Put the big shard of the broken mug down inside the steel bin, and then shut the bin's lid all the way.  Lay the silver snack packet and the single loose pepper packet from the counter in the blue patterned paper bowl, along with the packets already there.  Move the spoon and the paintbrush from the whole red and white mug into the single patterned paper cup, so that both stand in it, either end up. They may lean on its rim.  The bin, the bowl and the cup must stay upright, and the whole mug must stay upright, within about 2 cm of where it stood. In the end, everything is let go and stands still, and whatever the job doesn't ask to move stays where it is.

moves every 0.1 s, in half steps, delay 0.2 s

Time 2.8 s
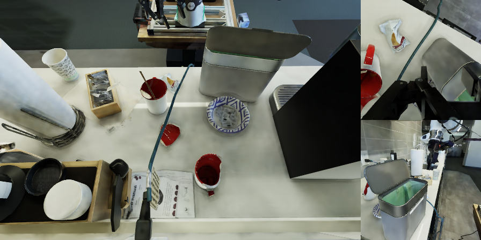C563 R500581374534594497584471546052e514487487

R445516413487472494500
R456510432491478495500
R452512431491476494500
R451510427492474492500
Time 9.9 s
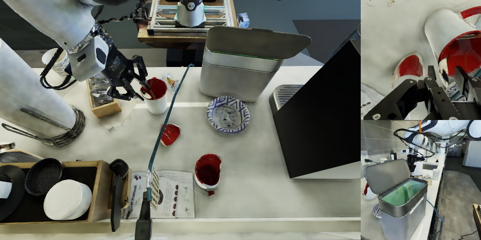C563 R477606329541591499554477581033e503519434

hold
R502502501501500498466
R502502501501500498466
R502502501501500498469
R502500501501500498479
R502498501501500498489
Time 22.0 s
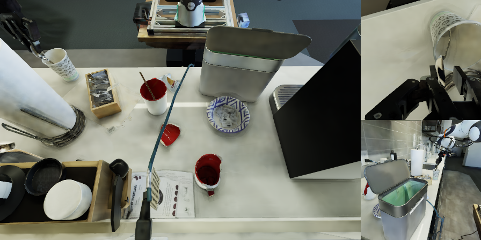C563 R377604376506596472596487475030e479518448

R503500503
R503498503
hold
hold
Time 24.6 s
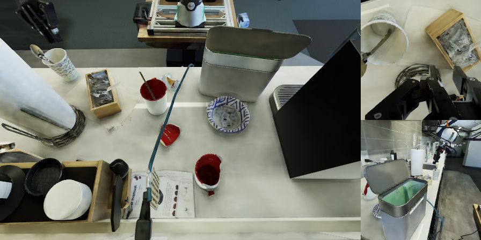C563 R408590370519593469593473475030e493503457

R602500484491504494500
R586500488491502495500
R588500488491502494500
R592500488491504494500
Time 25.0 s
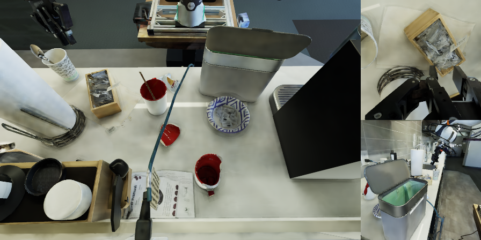C563 R420590367522592468592469475030e497499460

R602500484492504492500
R587500486491504494500
R589500485489504493500
R592500483489506493500
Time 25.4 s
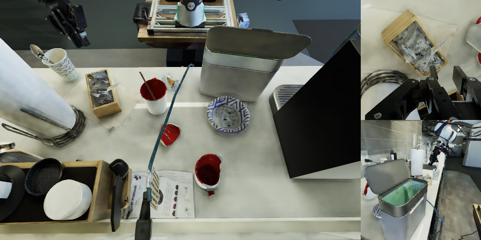C563 R432589364526591467591465476030e501496463

R601500479488506491500
R587500484489506493500
R589500485490506491500
R592500483490506491500
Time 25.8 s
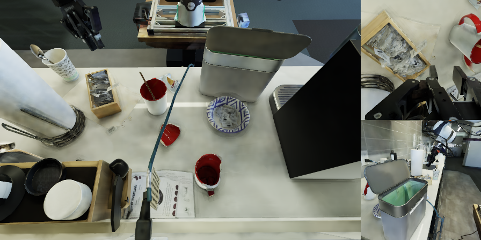C563 R444589360529589466589462476030e504494466

R596500482488506491500
R585502485490506491500
R572510486491506494500
R557516488491506495500
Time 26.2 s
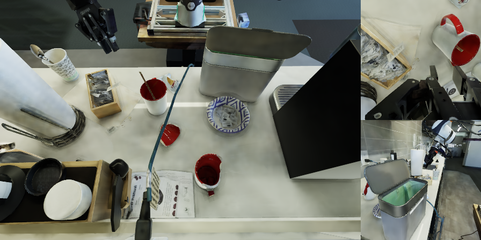C563 R456589357533587464588458477030e506493468

R549520488493506496500
R542522491493506496500
R536518491493506496500
R529516493492506498500
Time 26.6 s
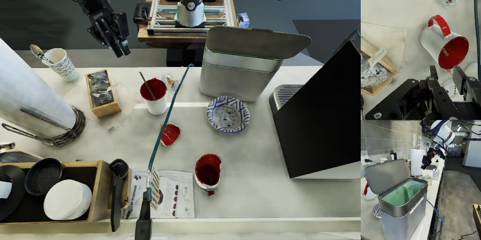C563 R463591354534586463587456477030e508492469

R526516495494506498500
R524516494494506498500
R524516494494506498500
R525516492494506498500
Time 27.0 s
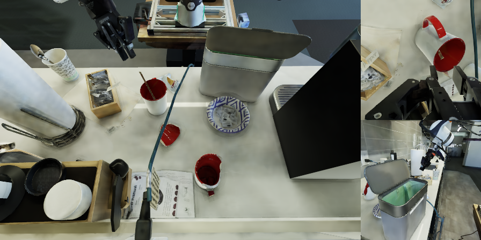C563 R466593353535586462586455477030e508492468

R518514494494506498500
R513512497494504498500
R509510498496504499500
R506510500496504501500
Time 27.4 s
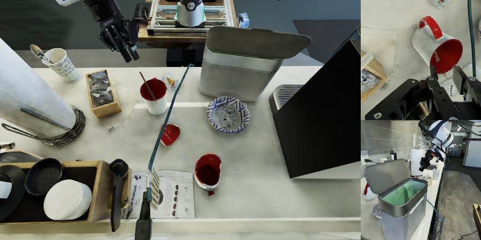C563 R468593352536585462586454477030e509492468

R506510500496504501500
R506510500496504501500
R508508500
R506504502
R503498503
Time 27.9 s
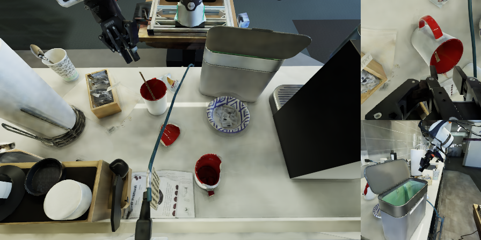C563 R469595352535585460585454476030e509492468

R501496504
R501494504
R501494502
hold
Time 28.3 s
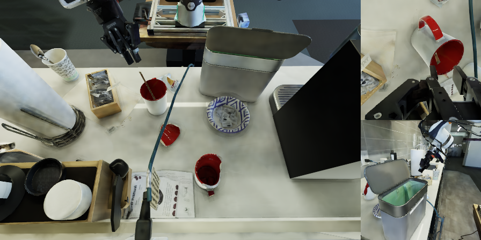C563 R469595352535585459585454476030e509492469

hold
hold
hold
hold
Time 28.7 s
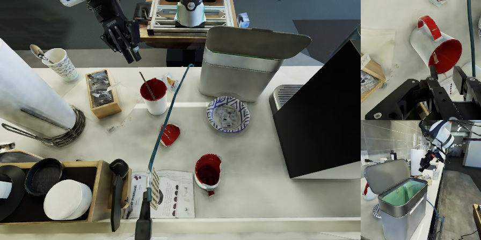C563 R469594352535584459585454476030e509492469

R506524491499502498500
R512540485
R516552479
R510546480
R508542477
R506536477
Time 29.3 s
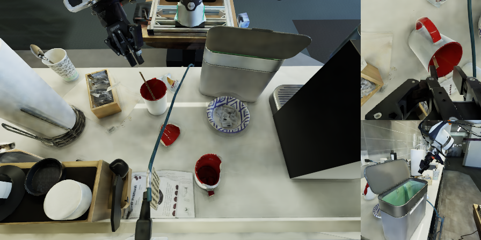C563 R472599351536583458584452476030e509492468

R506532477
R504530478500502500500
R504528478
R503526480
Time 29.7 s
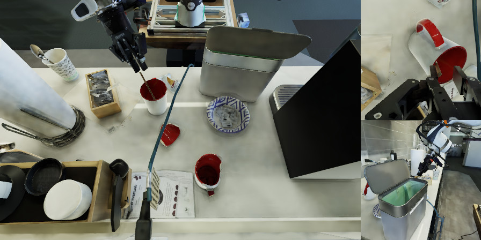C563 R473603350535584458584452476030e509494465

R503524480
R503524480
R501520482
R498516483
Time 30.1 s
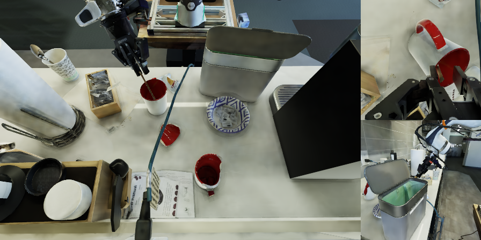C563 R474606349535583458584452475030e509494463

R496512484
R496508484
R496506484
R496506484
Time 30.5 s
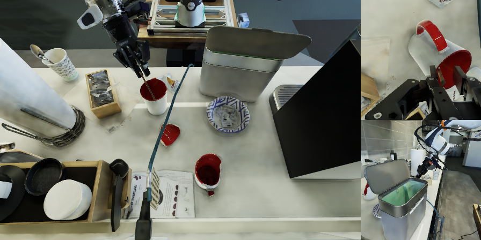C563 R475607349535584458584452475030e509495462

R497504489
R496504493
R497502497
hold
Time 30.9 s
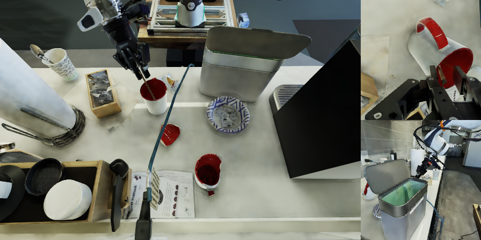C563 R474608347535584458584452475030e509495461

hold
R499496502
R499496502
R501498502
R501498502
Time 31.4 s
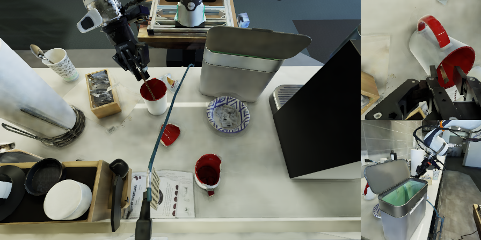C563 R474608346535584458584452475030e509496460

R503498503
R503498503
R503498503
R501498502498500499470
R501498502498500499470
R501498504498500499473
R501498504500500500483
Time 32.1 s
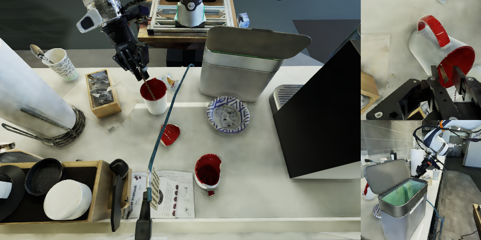C563 R474608346535583457584452475017e509496460

R503498505500498500493
R503498505500498500495
R503498505500498500495
R503498505500500500495
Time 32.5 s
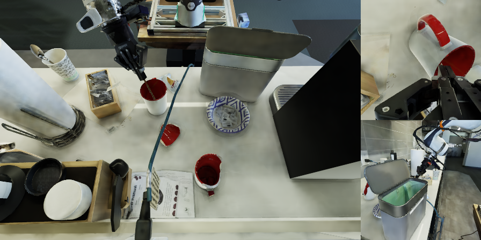C563 R474608346535583457584452475005e509496460

R503500505
R503500503
hold
hold
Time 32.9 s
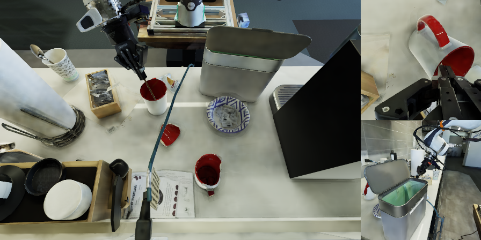C563 R474608347535583457584452476005e509496461

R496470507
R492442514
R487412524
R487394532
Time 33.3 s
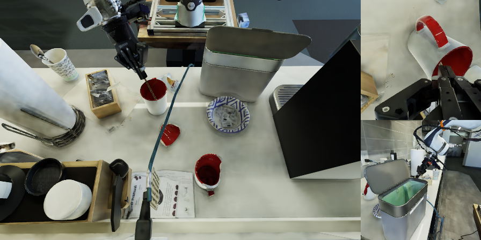C563 R474605346535583456584452476005e509494463

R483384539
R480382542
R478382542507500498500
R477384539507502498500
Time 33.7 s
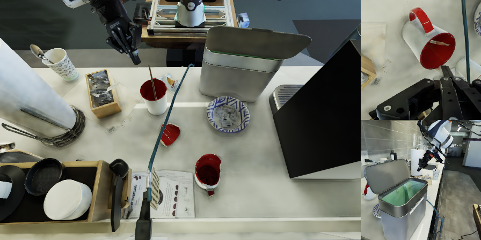C563 R472588350535582455585452477000e510491472

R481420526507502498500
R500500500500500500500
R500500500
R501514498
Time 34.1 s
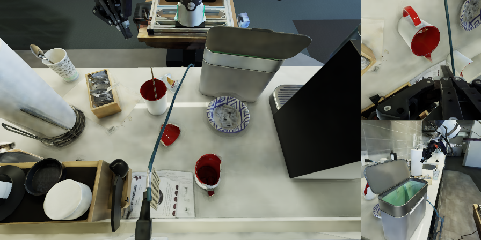C563 R470573354535581454584451478000e511489480

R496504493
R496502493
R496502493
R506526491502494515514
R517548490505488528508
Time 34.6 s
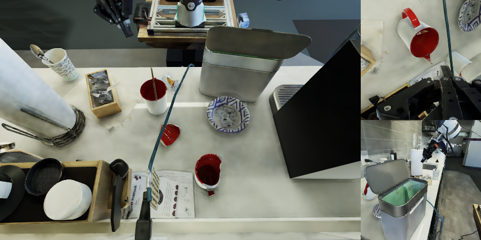C563 R471575355536582455584451478000e511488480

R525570490508482539514
R534580490511478544505
R533582492513476545515
R529582493515478543508
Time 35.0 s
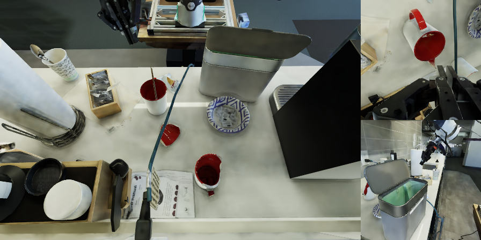C563 R474582354526587459592465484017e512489479

R522586487513482537511
R515586483511488530505
R507580481508492523505
R499570479506496516500
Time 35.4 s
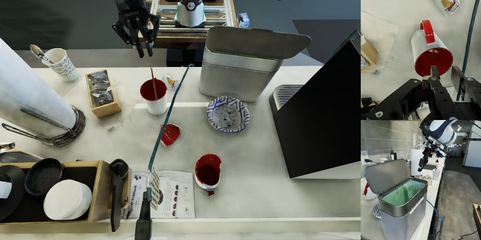C563 R480593353514593467599484495029e514489476

R496558478506500510500
R493548480502502507500
R493540481503502505500
R493532481
